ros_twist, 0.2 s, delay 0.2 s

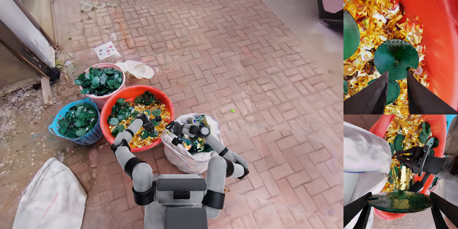R 406 23 613, 28 66 -69, 21 66 72, 76. L 474 160 460, -20 -28 -94, -91 -30 28, 24. Camera -86 42 1755, 47 -3 -88, -5 -100 1

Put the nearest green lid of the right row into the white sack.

right_twist: {linear: {x: 0.004, y: -0.294, z: 0.005}, angular: {x: -1.42, y: -0.33, z: 0.45}}
right_gripper: {position: 0.065}
left_twist: {linear: {x: 0.000, y: 0.000, z: 0.000}, angular: {x: 0.00, y: 0.00, z: 0.00}}
left_gripper: {position: 0.026}
